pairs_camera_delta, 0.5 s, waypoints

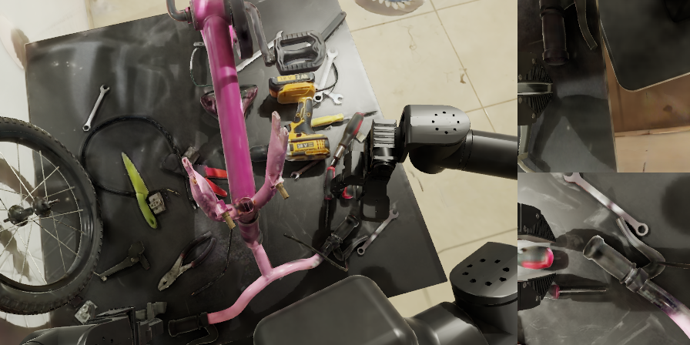R 216 50 974, -1 39 92, -99 -11 4, 39. L -232 330 872, 5 18 98, -99 13 3, 10. Camera 971, 0 -31 -95

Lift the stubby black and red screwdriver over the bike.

R: position x=-1 y=+4 z=+6 rotation rx=-0.2 ry=-0.1 rz=-0.1 grip=-39 | L: position x=+1 y=+5 z=+7 rotation rx=-0.1 ry=+0.0 rz=-0.4 grip=+13
